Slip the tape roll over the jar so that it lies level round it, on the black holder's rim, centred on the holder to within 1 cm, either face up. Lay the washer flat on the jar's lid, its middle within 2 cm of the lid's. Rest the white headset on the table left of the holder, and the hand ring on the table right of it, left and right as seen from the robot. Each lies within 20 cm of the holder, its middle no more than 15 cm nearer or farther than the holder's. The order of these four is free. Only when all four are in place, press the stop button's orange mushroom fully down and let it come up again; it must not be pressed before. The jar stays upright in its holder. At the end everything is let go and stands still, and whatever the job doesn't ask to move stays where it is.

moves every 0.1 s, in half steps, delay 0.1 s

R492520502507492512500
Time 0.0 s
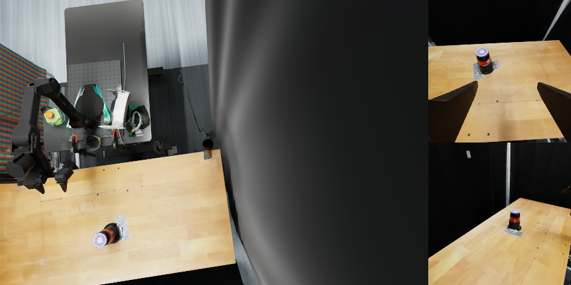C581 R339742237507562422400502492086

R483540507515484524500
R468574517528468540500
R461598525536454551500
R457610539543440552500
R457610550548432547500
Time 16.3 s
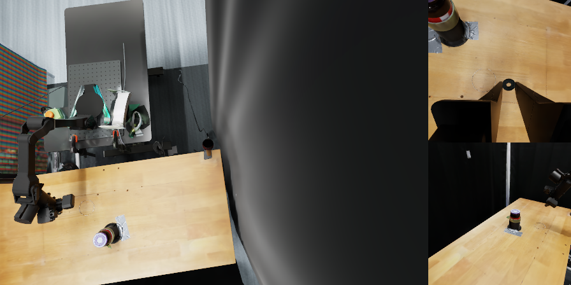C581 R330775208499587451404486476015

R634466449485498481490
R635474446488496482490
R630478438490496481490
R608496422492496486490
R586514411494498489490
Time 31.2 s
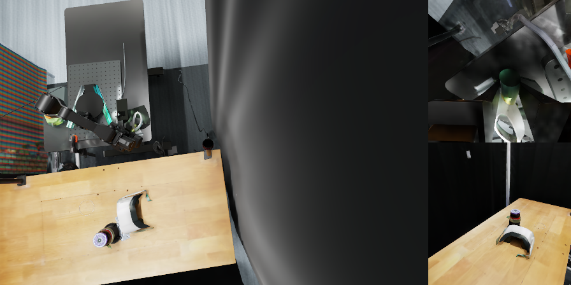C581 R387817314514595527413499549022

R505462475499500498479
R507450440499502498490
R508444409498504501490
R501446382495524503490
R489452372494540506490
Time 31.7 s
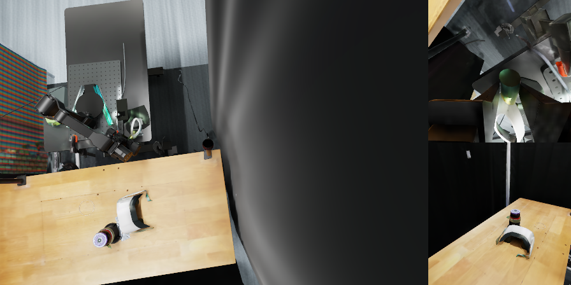C581 R389805297515596525415499553022

R473462376492566506490
R461466385489582508490
R449470396488592507490
R442468399487592505490
R433468404489592501490
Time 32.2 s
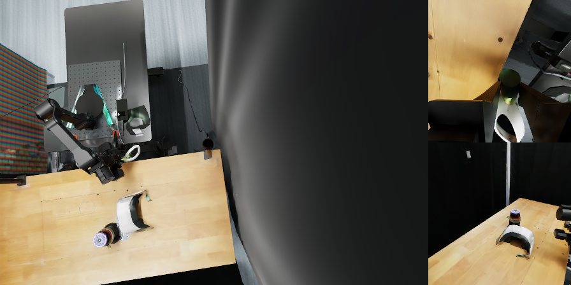C581 R380798271519598506462502592022

R430468406489590501490
R425468402490592498490
R422466401489590497490
R417470395492590493490
R414474389491588491490
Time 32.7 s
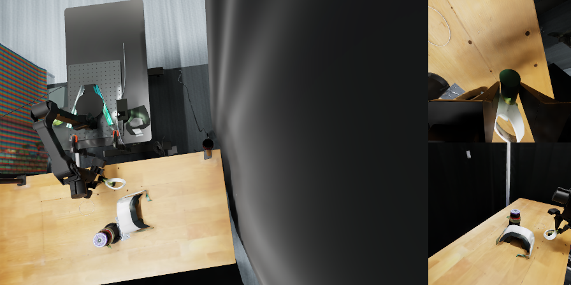C581 R359790244514597481546511588022

R417484388492582489490
R417492386493576488490
R420506384495564487490
R425516384495558487490
R430536385497548486490
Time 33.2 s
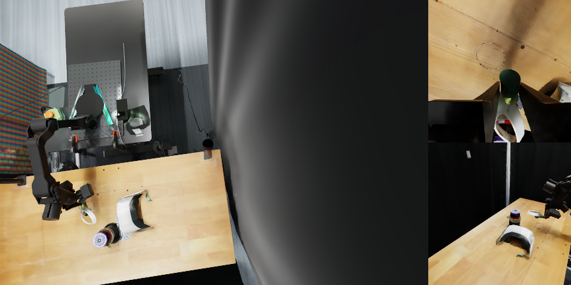C581 R338790216506595469590508544022

R435550387497542486490
R449566405499530489490
R461576419500522491490
R481568447500510496490
R493558470
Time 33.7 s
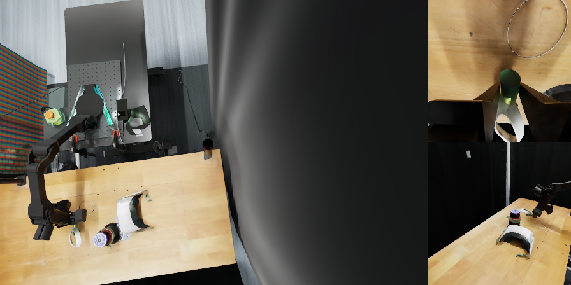C581 R327806196506594467598501520022

R498538488
R502526495
R502512499
R500504500
hold
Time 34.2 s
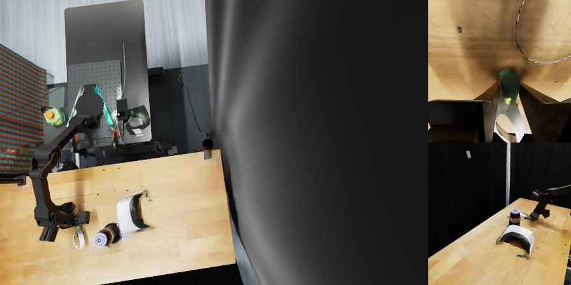C581 R327813193506594467598500520022

hold
R500498500499500498525
R500498500499500498525
R499478507500500500524
R496458514
R479432525500504500500
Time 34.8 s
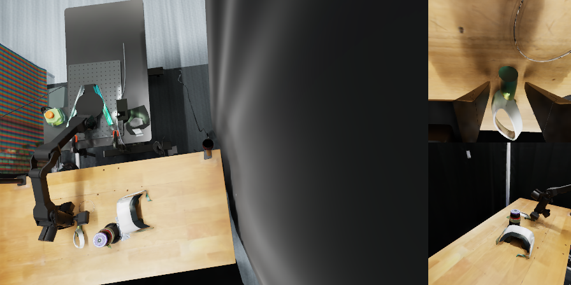C581 R327809194507594467598500520046

R462420536502508499500
R423438548503518501500
R393462555505524502500
R379480567507530501500
R378482574506530499500
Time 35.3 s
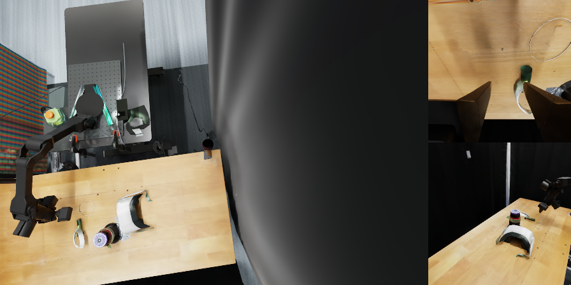C581 R310796204502595468600500506046

R385482582506532499500
R392484587506532499500
R400484597506532499500
R403486604506532499500
R412486611506534499500
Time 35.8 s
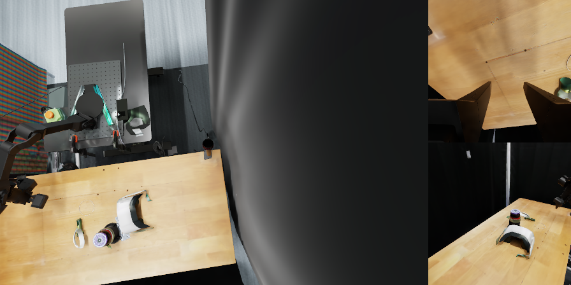C581 R283790226494596474598500479046

R419486616508534498500
R429488622507536496500
R436490627507536496500
R451492633507536496500
R459492635507538496500
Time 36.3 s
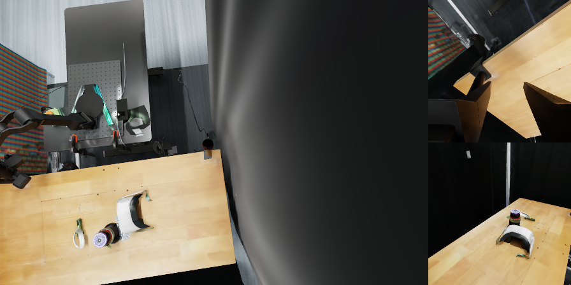C581 R264787256489598482587500450046

R472494639506538494500
R480494642506540494500
R496496642506540494500
R507498641506542494500
R524502639505544493500
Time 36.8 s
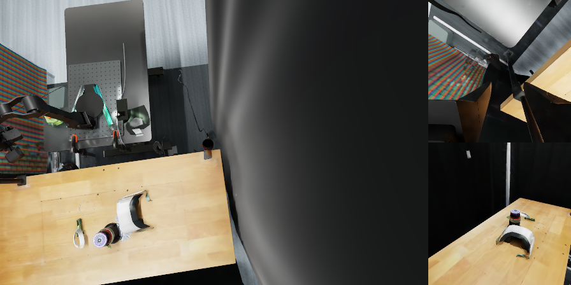C581 R259784291488599491564501424046

R537502637505544493500
R553506630505546493500
R564508625504548491500
R569510604502544492500
R568510586501540493500
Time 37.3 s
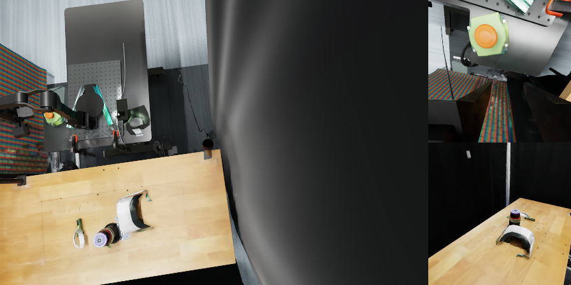C581 R273784326493600500526502403046

R554510555502528495500
R539508536502520495500
R519504515501510497500
R506502506
hold
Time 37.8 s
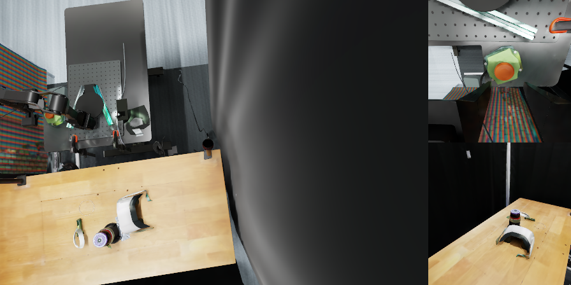C581 R281786334497600502511502401046

hold
hold
R500522500500500500460
R499540503498500501460
R498550505500500500468
R498550505500500500490
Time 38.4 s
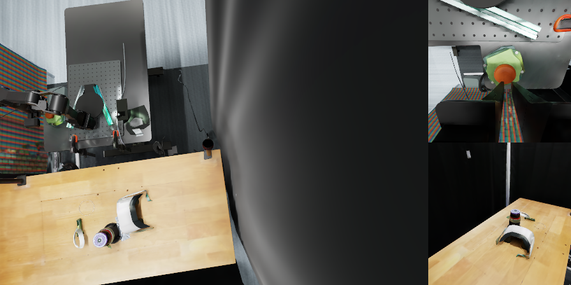C581 R281792335496600502510502401000

R499538503
R500526500
R498518501
R500518500
R500510500
